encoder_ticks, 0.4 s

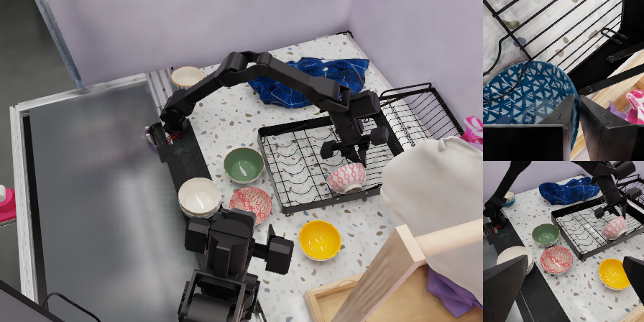R joints -8 25 84 -89 0 0, 35 -253 357, 50 70 -51, 82 -57 1, 83. L joints 16 134 112 -31 21 -96, 453 -79 101, 26 -62 -74, 73 -37 58, 4. Camera -89 -564 1065, 19 53 -83, 94 -34 0
1959,2332,2999,1034,2046,2045,83,2227,3569,3321,1699,2290,956,4

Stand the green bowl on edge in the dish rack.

1959,2332,2999,1034,2046,2045,83,2239,3558,3307,1698,2297,966,24
